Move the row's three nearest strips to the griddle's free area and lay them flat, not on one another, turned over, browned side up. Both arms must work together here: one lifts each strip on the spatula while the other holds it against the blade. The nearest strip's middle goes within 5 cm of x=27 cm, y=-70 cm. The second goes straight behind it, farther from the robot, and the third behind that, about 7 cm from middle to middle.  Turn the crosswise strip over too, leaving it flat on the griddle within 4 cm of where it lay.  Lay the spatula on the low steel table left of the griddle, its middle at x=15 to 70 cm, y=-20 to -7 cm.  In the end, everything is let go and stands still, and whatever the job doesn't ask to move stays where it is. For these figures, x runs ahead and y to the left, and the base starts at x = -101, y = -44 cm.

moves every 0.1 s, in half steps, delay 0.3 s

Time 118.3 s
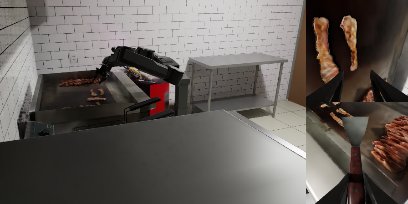C520 R417623819466563430410501544024e498606890 L398638732448583483421445474045e465572680

L540478445518504499500
L544482448517506496500
L543482452516506498500
L538482447516504498500
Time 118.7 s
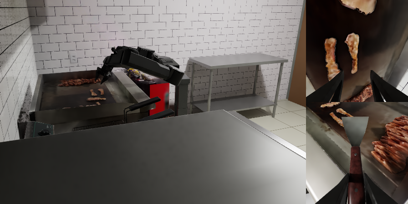C520 R417623819466563430410501544024e498606890 L403635722448585495419450469045e472572663

L542484449514506498500
L535484452514504500500
L526488475510504499500
L525492483506504499500
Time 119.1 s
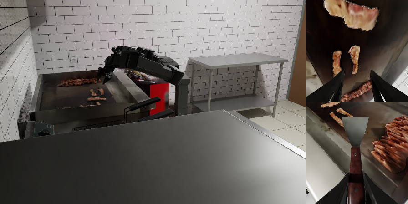C520 R417623819466563430410501544024e498606890 L409632710450586506418455465045e482574649

L524492487506506499500
L523488479508502499500
L519490482506502499500
L517492492
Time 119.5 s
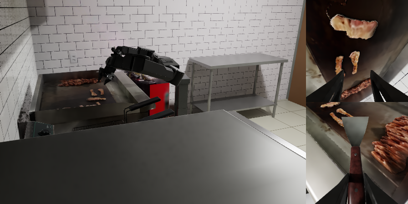C520 R417623819466563430410501544024e498606890 L413631703450586512418457463045e489576641

L515492496504504501500
L515492496506504501500
L515492492
L517494494
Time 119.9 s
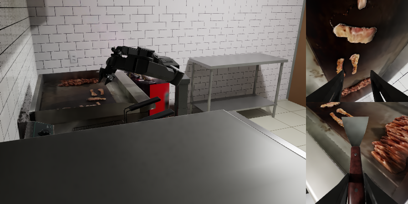C520 R417623819466563430410501544024e498606890 L415630698450586515417459462045e494577637

L514492498504502501500
L513494506
L513496508
L512496512
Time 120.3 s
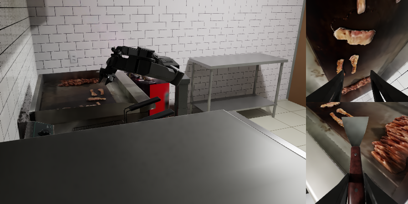C520 R417623819466563430410501544024e498606890 L416629695450585517418459461045e496578635

L510496512
L510496512
L510496512
L507498507
L503498505
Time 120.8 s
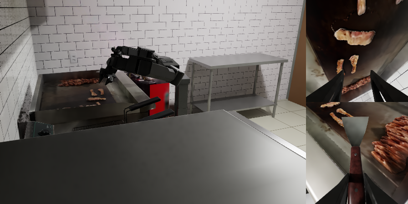C520 R417623819466563430410501544024e498606890 L416629695450585517418460460045e497579634

hold
hold
hold
hold
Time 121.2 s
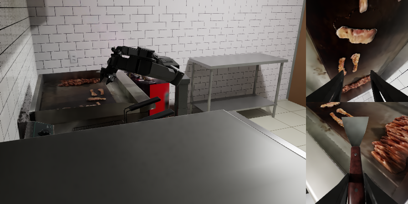C520 R417623819466563430410501544024e498606890 L417628696450585518417460461045e497578634

L500502500523460491500
L500502500547420482500
L508510499550414479500
L511514508552414477500
L507514509551414479500
L504510515549416481500
L501510522549418481500e444554510
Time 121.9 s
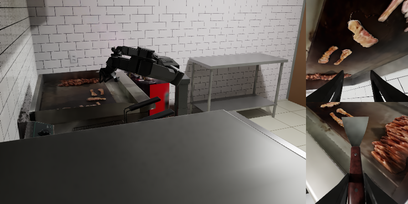C520 R417623819466563430410501544024e498606890 L416626694449584518453491412045e497580633

L498506526551418481500e428592510
L496506526557416482500
L485496520557412484500
L476486497559394480500e527430508
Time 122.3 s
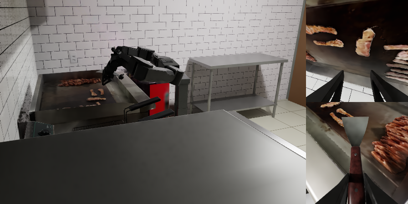C520 R417623819466563430410501544024e498606890 L419628693450585516522530407045e492586633

L479488481569372471500e548408505
L477490446566350463500e555428494
L478504426562350458500e547474480
L488522444551380465500
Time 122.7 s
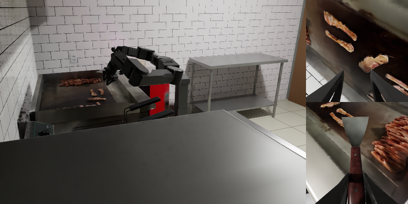C520 R417623819466563430410501544024e498606890 L420629704451582528559555441045e488592634

L507522491552408473500
L513522510550416477500
L511522506552414477500
R512498473500498498490 L510512503529448484500e488520498
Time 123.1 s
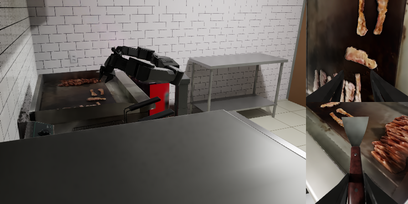C520 R417623819466563430410501544024e498606890 L416625695449584518580540544045e496585631

R524498445499498496490 L508506503503482490500e487508504
R540498421501490496490 L496500499499486494500
R536494434500488498490 L495502503499494496500
R531490436500490500490 L495500503499494494500
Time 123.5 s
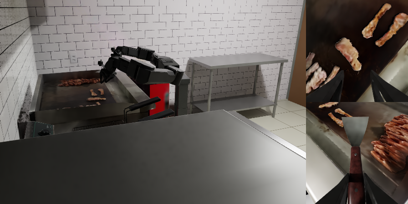C520 R417624818465563431412502547024e498606890 L418627694452586517550511586045e495588630

R528488433498494498490 L495498493501488492500
R537488414498488498490 L491494491501486492500
R530488434498488502490 L489498494501490494500e494476515
R527488439498490502490 L485496490501488496500e496472516
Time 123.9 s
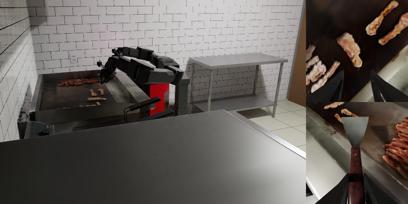C520 R422625807469565430411506545024e495606889 L419627693454588513543509590045e495587631

R523490435498494500490 L487500476497484493500
R532490416498490500490 L486502474499484490500
R530490434500488500490 L486502484499488492500
R527490439500490500490 L485500480501488494500
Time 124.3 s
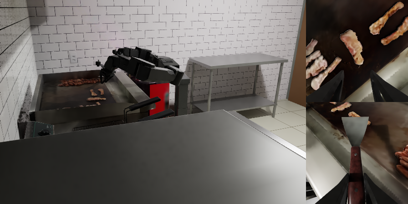C520 R425625795473565429410509543024e490605887 L419626690457590511536506593045e496584632

R519490434498496498490 L487502476501486494500e500478512
R530494417498490498490 L487504466501482492500e502476512
R529494437500488502490 L486500470497486495500
R524496443498490500490 L486504472499486494500
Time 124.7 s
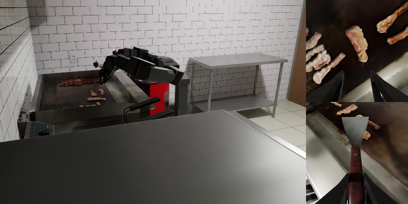C520 R428625783476565428410511541024e482604883 L418627686462592509529503596045e496583632

R519498436 L487508466499484492500
R526500419499492496490 L486506460501480492500
R529500437500488498490 L488504470501486494500e501480510
R522500443500490500490 L488506470501486494500e500478512
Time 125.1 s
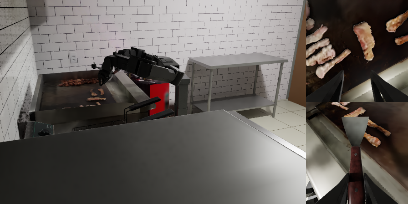C520 R431625773479565427409513538024e475603879 L418627681465593505521502598045e497581633

R515502437500496498490 L486506460497482493500
R521506420501492496490 L486512460499482492500
R525504441500490498490 L488510472501488494500
R519506448500492498490e468484457 L488512472501486494500
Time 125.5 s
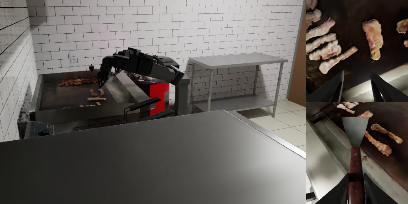C520 R434626761482564426408516536024e465602871 L417628676469595503512501599045e498578633

R514508441501496496490e463484448 L489518466501482490500e492486513
R519508422501492496490 L488522460501480490500e490486515
R517502440498492498490 L486508468495486495500
R505506450501498496490 L485506478497488495500
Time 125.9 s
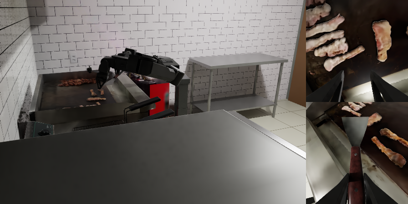C520 R436628748486565425408518533024e456600861 L417630670474597502502498600045e498578634

R498512443499500494490 L487512476499486494500
R507518422499496494490 L486522472499482492500
R510516443501496494490 L489520480499488494500
R505522448501496492490 L490526484499488492500
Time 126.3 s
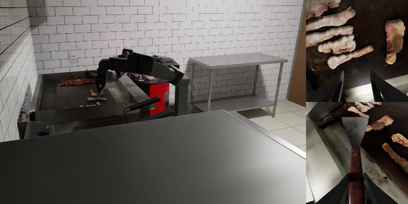C520 R439629736489564424407520530024e448598850 L416633664478598500492498600045e498577635

R500524441499498492490 L490530484499484490500
R502528430499498490490 L488534482500484488500
R508526447501496492490 L490528488499490492500
R500522460501498494490 L491522491499490494500
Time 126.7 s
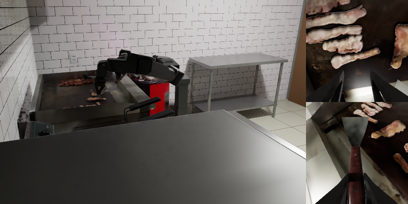C520 R441631724493564423406522527024e443598839 L416635659482598499482498598045e497577635

R497520465501500494490 L493522495499490494500
R497522465501500494490 L490526497499490494500
R505520466499496494490 L492524499499492494500
R500518474 L492518499499494496500
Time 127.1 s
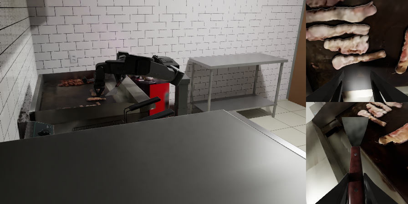C520 R442634715497564423406525524024e439600829 L415638657486599499476498597045e495578636

R495516481 L492516499499496496500
R499514482 L492516499499496496500
R501512482501498496490 L492516499499496496500
R501514482 L492516499499496496500
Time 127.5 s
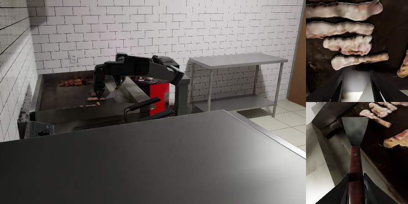C520 R442637709500564423407528523024e437602823 L416641657489599499471498596045e493579636

R497514481 L492516499499494496500
R498512486 L492514501497496495500
R499508492 L492512501
R497508495 L492510501
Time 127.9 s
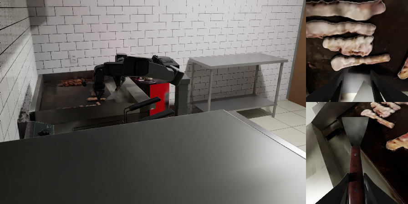C520 R442638707501564423407529523024e436603821 L416642656490600499468498595045e492580636

R496508497 L492508499
R496508497 L492508499
R496508497 L492508499
R498506498 L494508499
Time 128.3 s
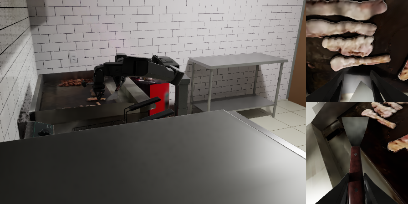C520 R443638706502564423407529522024e436603820 L415643656491600498468499595045e492580637

L496504499
hold
hold
hold
